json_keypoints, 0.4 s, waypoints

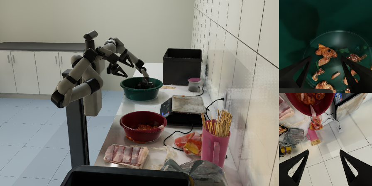R 275 -248 426, 80 2 -61, 27 88 39, 89. L 313 438 47, 0 -26 -96, -100 2 0, 85. Camera 497 -1749 847, -10 93 -34, 99 11 0
{"right": {"points": [179.8, -250.0, 499.0, 260.2, -295.9, 405.2, 290.1, -199.8, 447.3]}, "left": {"points": [312.5, 469.4, 162.5, 260.1, 438.6, 46.5, 365.0, 437.0, 47.0]}}

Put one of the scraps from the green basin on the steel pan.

{"left": {"points": [314.6, 466.5, 128.2, 259.1, 438.8, 12.5, 365.1, 430.5, 12.6]}}
